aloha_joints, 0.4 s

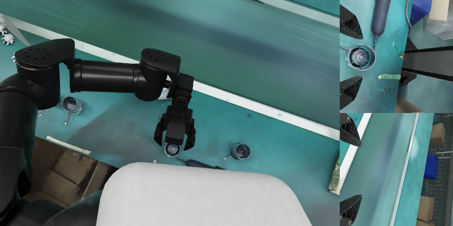R joints 3 -7 -48 -130 31 47 93, 381 -445 254, 77 31 -55, 38 -92 2, 92. L joints -54 33 -90 -92 -6 -21 -81, 194 41 46, -58 -10 -81, -17 98 0, 73. Camera 161 40 880, 16 6 -98, 35 -94 0
[-0.941, 0.582, -1.575, -1.604, -0.098, -0.371, -1.415, 0.79, 0.044, -0.118, -0.835, -2.274, 0.546, 0.813, 1.627, 1.00]

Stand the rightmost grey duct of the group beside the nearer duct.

[-0.928, 0.576, -1.583, -1.594, -0.114, -0.372, -1.400, 0.78, 0.044, -0.118, -0.835, -2.274, 0.546, 0.813, 1.627, 1.00]
